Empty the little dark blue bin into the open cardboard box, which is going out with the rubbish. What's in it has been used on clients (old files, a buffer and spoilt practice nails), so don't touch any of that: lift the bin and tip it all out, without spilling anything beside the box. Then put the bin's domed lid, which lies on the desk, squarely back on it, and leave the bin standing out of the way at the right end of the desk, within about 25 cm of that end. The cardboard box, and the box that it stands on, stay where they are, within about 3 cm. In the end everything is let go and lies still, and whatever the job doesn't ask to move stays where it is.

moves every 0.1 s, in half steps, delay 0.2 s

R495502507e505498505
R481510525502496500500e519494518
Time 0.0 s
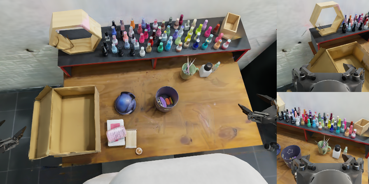C570 R611683306463560571588499547090e621646164 L388680281523560577596501471090e404648144

R459520547502492500500e538488536
R437532566502488500500e555480555
R414542578504486503500e565476575
R395556580501486504500e572472593
R380570575497486506500e573470609
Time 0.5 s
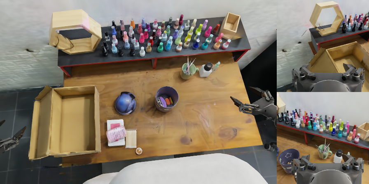C570 R602688319460556572586497550090e629643173 L388680281523560577596501471090e404648144

R368580563495488505500e569468623
R367590546491490504500e559470629
R369600524487492504500e548472633
R383604507486494501500e538474633
R399604487484496499500e525476625
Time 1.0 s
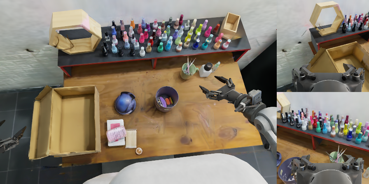C570 R575706335455557569584502554090e643637200 L388680281523560577596501471090e404648144

R419596477482498497500e516482613
R436584472485498495500e506486597
R454564473489498496500e502490574
R471542478491500496500e500494545
R486518489e500498520
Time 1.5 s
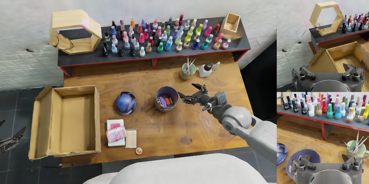C570 R558727332457565562585506553090e647633223 L388680281523560577596501471090e404648144

R493502497
hold
hold
hold
R495510505500498500479
R492520509502498500479
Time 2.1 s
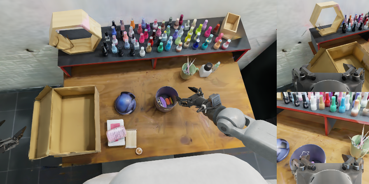C570 R557729330457567560585507552090e647632229 L388680281523560577596501471090e404648144

R492528511500500500485
R495528505
R493526507498498500474
R492528509500500500474
R492532511500500500481
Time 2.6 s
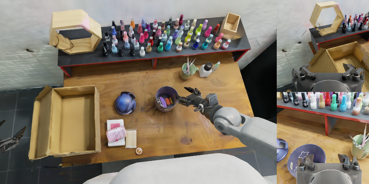C570 R555734333457566561585507553062e647632236 L388680281523560577596501471090e404648144

R491534506498498500495
R495526505
R495524507498500498486
R492526511498500500486
R490528508498498500490
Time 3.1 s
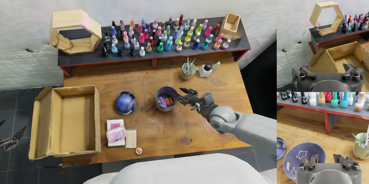C570 R554740336457566561585507552040e645631246 L388680281523560577596501471090e404648144

R490530508500498500487
R490530508500500500490
R495524503498500498493
R496512499498498498478
R498504500498500500479
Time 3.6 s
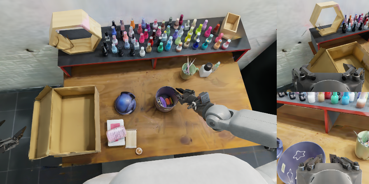C570 R551745338457566561585507553020e642631254 L388680281523560577596501471090e404648144

R500502500500500500488
R500502500500500500495
R500502498500500500495
R502502498500500500495
R502486498
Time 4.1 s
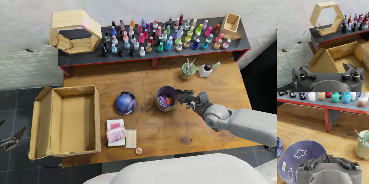C570 R551746338457567561585507553006e642631255 L388680281523560577596501471090e404648144

R502472498
R500450502
R497436507
R496440509
R498450510
R499470508
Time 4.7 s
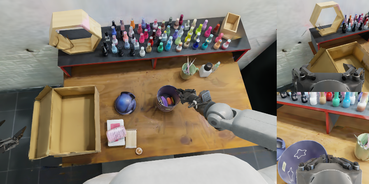C570 R552737337457568560584506553006e644631248 L388680281523560577596501471090e404648144

R499482506
R499492504
R497492504
R497492504
R497494504
